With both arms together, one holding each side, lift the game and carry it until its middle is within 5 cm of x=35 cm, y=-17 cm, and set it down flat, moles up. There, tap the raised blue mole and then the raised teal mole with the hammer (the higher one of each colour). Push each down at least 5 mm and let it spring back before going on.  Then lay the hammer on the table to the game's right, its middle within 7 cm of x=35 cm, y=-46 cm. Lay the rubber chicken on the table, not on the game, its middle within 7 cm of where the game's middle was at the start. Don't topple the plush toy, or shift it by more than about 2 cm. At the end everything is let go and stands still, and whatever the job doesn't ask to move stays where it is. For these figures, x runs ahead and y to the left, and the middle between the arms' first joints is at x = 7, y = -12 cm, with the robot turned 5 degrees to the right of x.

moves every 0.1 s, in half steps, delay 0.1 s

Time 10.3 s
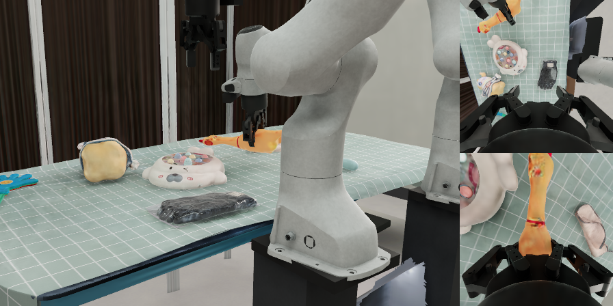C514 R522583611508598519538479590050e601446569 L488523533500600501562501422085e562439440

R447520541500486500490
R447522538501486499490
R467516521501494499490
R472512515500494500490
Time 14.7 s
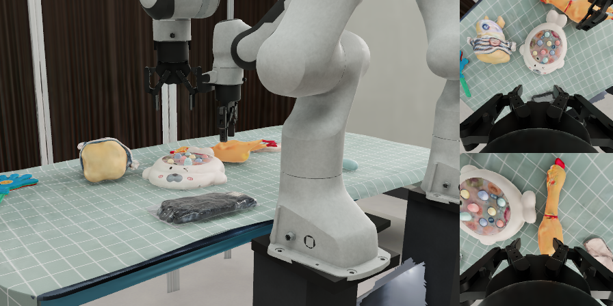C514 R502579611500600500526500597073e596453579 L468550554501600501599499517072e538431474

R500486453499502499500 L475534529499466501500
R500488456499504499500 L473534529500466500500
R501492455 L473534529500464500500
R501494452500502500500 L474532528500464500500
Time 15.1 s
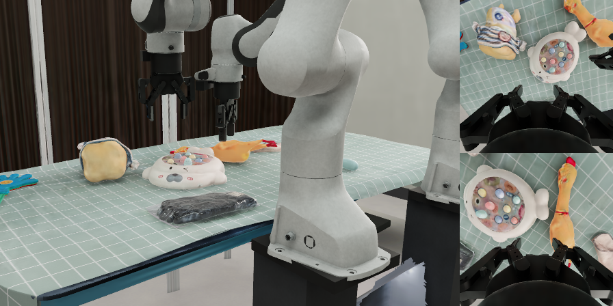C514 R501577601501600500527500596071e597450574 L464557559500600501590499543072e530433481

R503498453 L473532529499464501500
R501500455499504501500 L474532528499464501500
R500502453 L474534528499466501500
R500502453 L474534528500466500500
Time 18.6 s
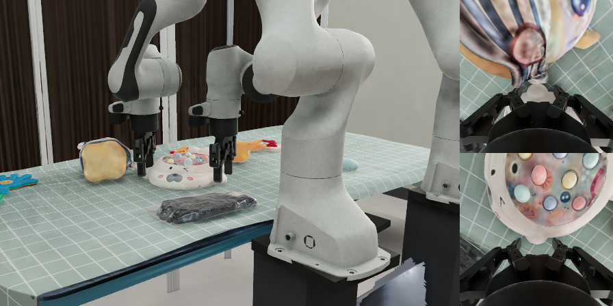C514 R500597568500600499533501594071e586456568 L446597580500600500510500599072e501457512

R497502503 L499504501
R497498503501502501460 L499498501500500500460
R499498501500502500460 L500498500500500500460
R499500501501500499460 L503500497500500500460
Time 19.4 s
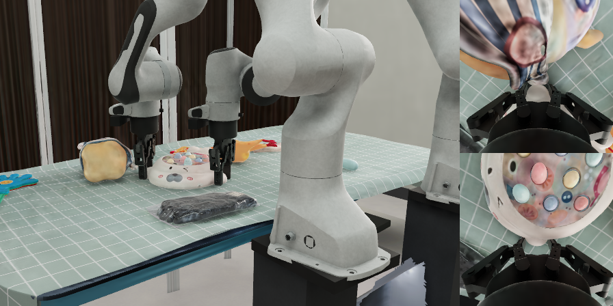C514 R499598568500600500534500594052e585457568 L446598580500600500510500599049e501457512

R496482502 L504482498500500500460
R497460500 L504462498
R497446500 L507448498
R500452500 L507454498
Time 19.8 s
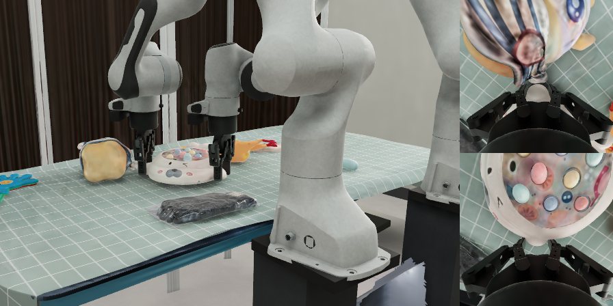C514 R499593568501600500534500594052e587455567 L445593580500600501510499599049e502455511

R499468499 L507472498
R499492499 L506494497
L506498497
R497496500 L506498500
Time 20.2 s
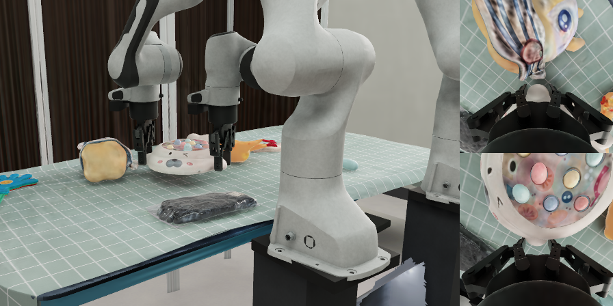C514 R499588568501600500534500594052e590452566 L446588580500600500510500599049e504452509

R497496500 L506498500
R497496500 L504498498
R497496500 L504498498
R497498500 L504498498
L506500500
L506500500
L506500500
L504500498
L504500498
L504500498
R508494497 L517496497499502499490
R520490491500504500490 L528492496
R538488483501506501490 L548488493499506499490
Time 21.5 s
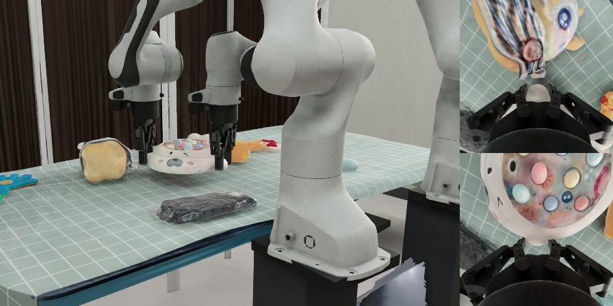C514 R501587568501600500535500594052e591451566 L447588580500600500511500599049e505452509

R547488479500508503490 L558488491500508500490
R553492476500508503490 L565492490500510500490
R552492477500508503490 L563494491500508500490
R547496479501508501490 L561496491500508500490
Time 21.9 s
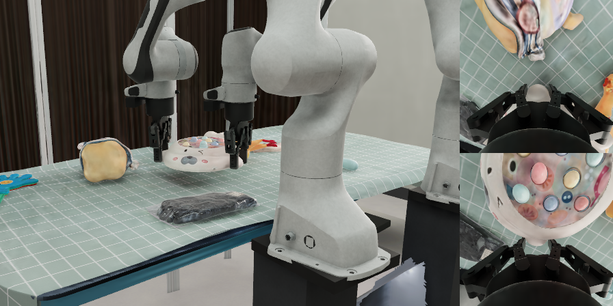C514 R511585563501600500540500592052e598445562 L458585578500600500516500599049e510447506

R547496479501508501490 L561498491500508500490
R549498477499508501490 L562500490500510500490
R550498479499508501490 L562500490500508500490
R549498480500508503490 L562500490500508500490
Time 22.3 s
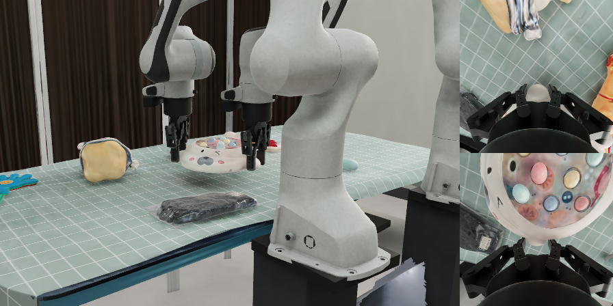C514 R522585558501600500546500589051e604441557 L470585576501600500523500597049e515444504

R549498480501508501490 L562500492501508501490
R547500479500508503490 L562502490501510501490
R547500479500508503490 L561502491500510500490
R546502480500508503490 L561506491500508500490
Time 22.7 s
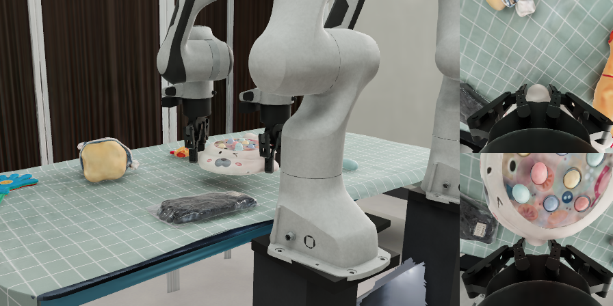C514 R533585553501600500551500586051e610437553 L483585575500600500529500596049e520441501

R548504482501508501490 L562506492500508500490
R549508480501508501490 L563512491501508501490
R547508479500508503490 L562514490499508501490
R545512482499508501490 L561518491499508501490
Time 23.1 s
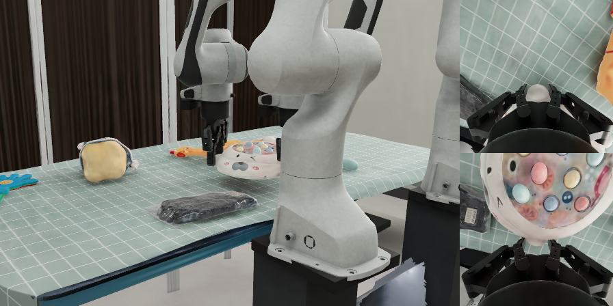C514 R544587548501600500556500583051e614435549 L495587573500600500534500594049e524440501

R543514483500510500490 L558520494500508500490
R541518483501508501490 L554522493500508500490
R535518486501508501490 L548522493500508500490
R524514492501506501490 L537518496
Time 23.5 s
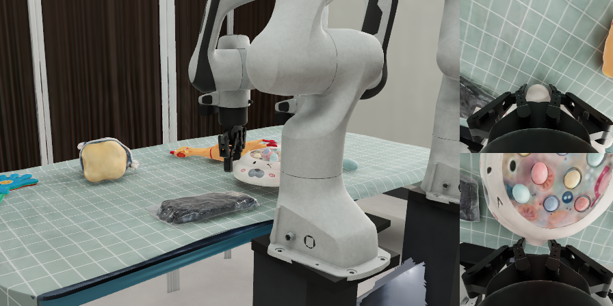C514 R554590544501600500561500579051e616435547 L506590572500600500540500592049e526440502

R517512497 L527518498500504500490
R513512495500504503490 L523516496
R511512497 L523516496500504500490
R510510498 L518512498
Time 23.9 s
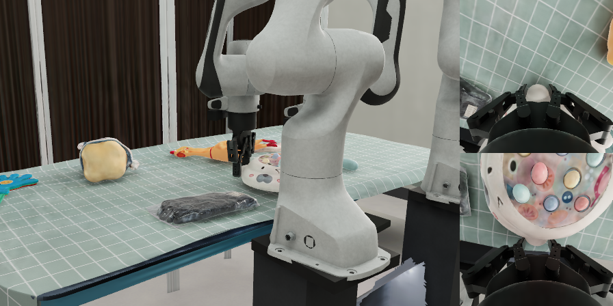C514 R558593542500600500563500578051e615435547 L512593571500600499542500591049e527441504

R506506500500502500490 L514510500
L508508500
R500506503 L508510500
R500510503 L507514498
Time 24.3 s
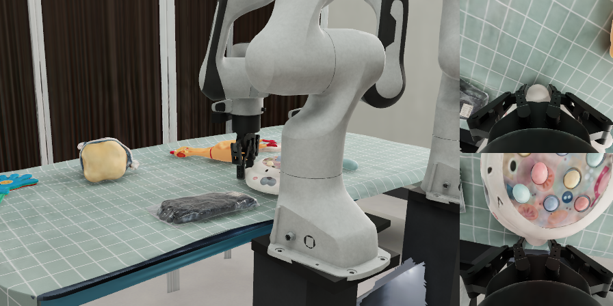C514 R560595541500600500564500577051e613435548 L514595571500600499543500590049e527441505

R501514501 L510518498
R500510503 L506512500
R496502504 L504504501
R493498504 L501500501
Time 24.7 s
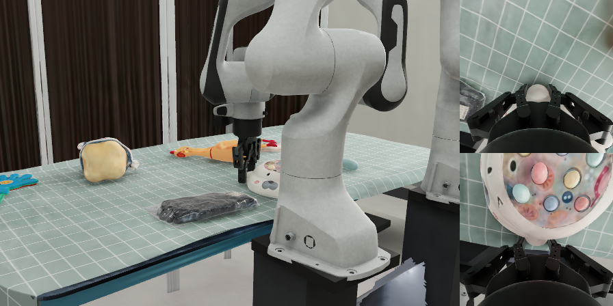C514 R561597541501600500564500577051e611437550 L515597570500600499543500590049e527442507

R494498503
R494498503
R496498504
R496498504
R496498504
R496498504
R496498504
R496498504
R496498504
R496498504
R499498501500502500514 L501502501500502500514
R500500500500502500510 L497502503500502500512
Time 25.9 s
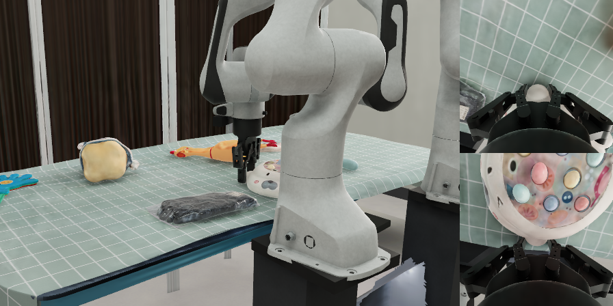C514 R561597541500600500564500577051e610437550 L515597570500600499543500590049e527442507

R503500500501500501510 L496504504500500500512
R510502498500500500505 L490504507501500501506
R511488497 L492496509
R510476498 L493488507
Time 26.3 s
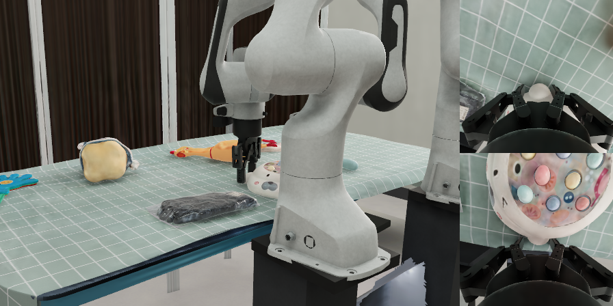C514 R560596541499600499564501577061e612436548 L515597570500600499544501590061e527442507

R510452501501496499500 L489476506
R511436497501492499500 L484470502
R513438495500492497500e605484420 L484474502
R517434508500490497500e617490434 L475478501501496499500
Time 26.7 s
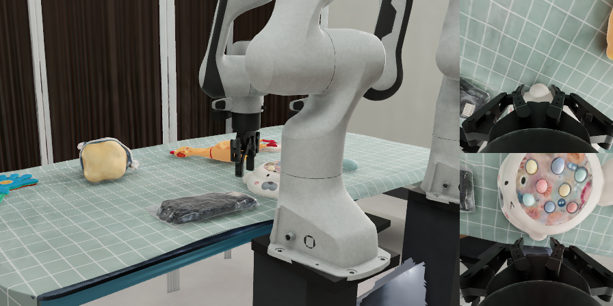C514 R560587541499600500562500578061e625433539 L513593571500600500544501590061e528440503

R522438521500488497500 L468480502
R521464525500492497500 L470482502500498500500
R525478529499492499494 L469482504500496500500
R531482540499490499494 L465482502500494500500
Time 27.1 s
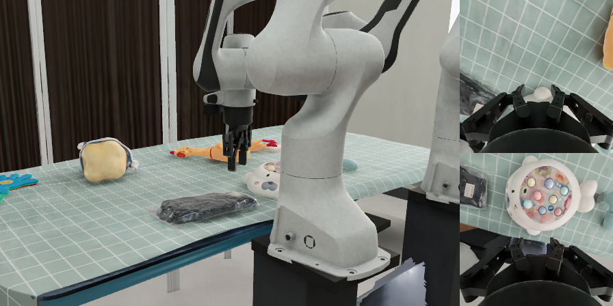C514 R562576545499600501556500583061e644432529 L508589570500600500541500591061e527439500

R539484561499490499495 L449478502500494500524
R537488560500488497500 L448478500500496500524
R536502558500488497500 L456478503501496501521
R536504561500490497500 L456480503501494501512
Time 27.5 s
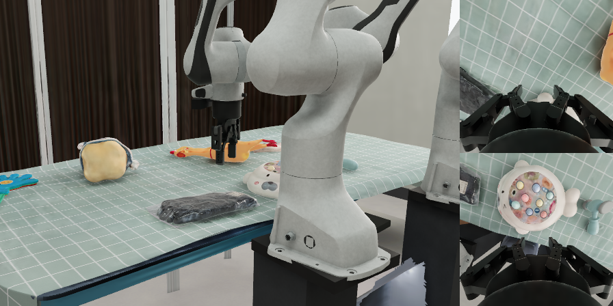C514 R568572556499600500549500587055e651434526 L500585570500600499537501593077e527438497

R537504560499490499500 L453478500500494500500
R537504557500488500500e472528407 L450478500500496500500
R536504556500488500500 L452478501501496499500
R534504557500490497500e468506481 L455478501501494499500
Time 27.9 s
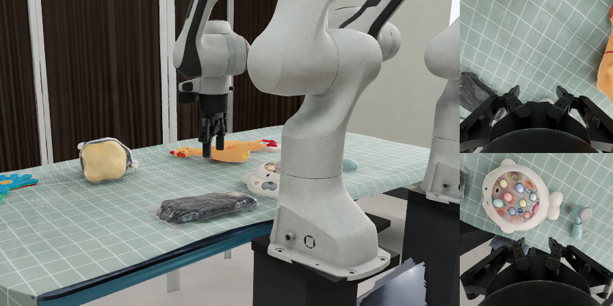C514 R574572569499600500541500591055e647437513 L492581570500600499533501594085e526437495

R533504556499490499500e472490518 L453478500500494500500
R533504558499490499500 L452478501501496501500
R533504558499490499500e474486533 L453478500501496501500
R533504558499488499500e476482543 L452478499500494500500
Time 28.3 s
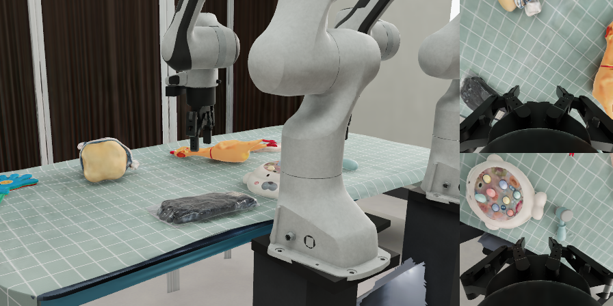C514 R580572582499600501534500594055e640437512 L483577569500600500529500596085e525437493

R531506557499488499500 L453478500500494500500
R531506551499490499500 L456480503
R521506530499494499500 L469488501500498500500
R516508524499496499500 L475490501
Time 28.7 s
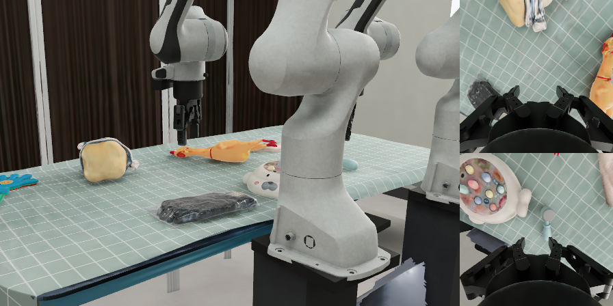C514 R585572593499600501526500596055e636435519 L476573569500600500526500597085e524437492

R518510522500494497500 L476490502500498500500
R519510523 L475492501
R516508518497496500500 L477494501501498501500
R510506512 L482496502
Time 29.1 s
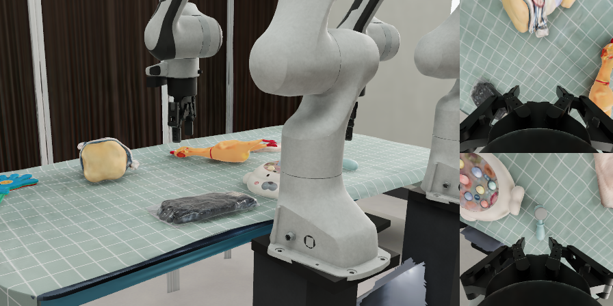C514 R588573599500600501523499597055e633434524 L472571569500600499524501597085e524437492

R510506507 L486496503
R509510505499498499500 L486496503
R510512504 L486496500500498500500
R510514507499498499500 L483496501
